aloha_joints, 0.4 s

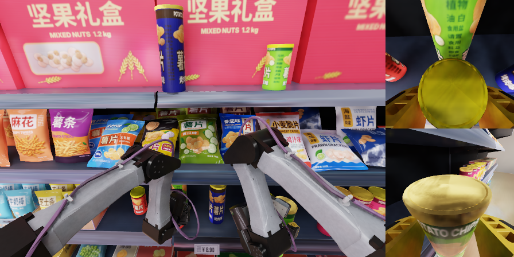R joints 31 165 43 75 76 46, 317 -275 -141, 64 -74 -18, -76 -65 1, 69. L joints -31 177 74 68 -26 -17, 441 102 -251, 86 0 -52, 0 -100 -1, 63. Camera -132 -6 385, 91 5 -40, 4 -100 -2
[-0.536, 3.083, 1.290, 1.187, -0.454, -0.289, 0.68, 0.541, 2.879, 0.750, 1.310, 1.326, 0.799, 0.74]

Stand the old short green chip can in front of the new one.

[-0.536, 3.002, 1.211, 1.183, -0.455, -0.289, 0.59, 0.666, 2.905, 0.834, 1.318, 1.356, 0.736, 0.63]
